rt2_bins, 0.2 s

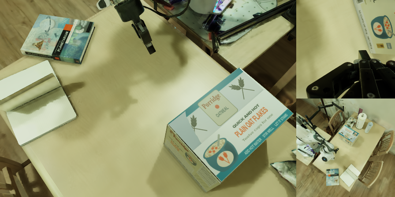R 452 143 189, -2 66 -75, 37 71 60, 0. Camera 791 509 833, -30 -34 -89, -75 66 0

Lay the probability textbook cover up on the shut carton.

0 127 83 120 163 129 116 255
